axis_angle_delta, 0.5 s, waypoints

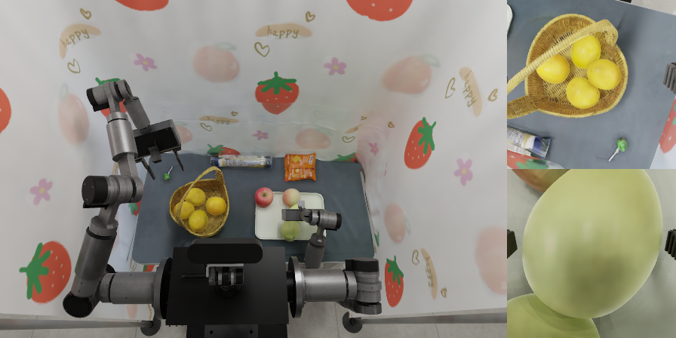R 336 -268 46, 38 0 -93, 0 -100 0, 89. L 365 218 392, -32 -19 -93, -27 96 -10, 92. Camera -94 -43 1296, 46 -3 -89, -2 -100 2

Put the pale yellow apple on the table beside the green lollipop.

right position: 0.2 -0.2 -0.9; rotation: -0.02 0.93 -0.37 0.5; gripper: 3.3
left position: 0.0 0.0 0.0; rotation: -0.44 -0.16 0.88 0.1
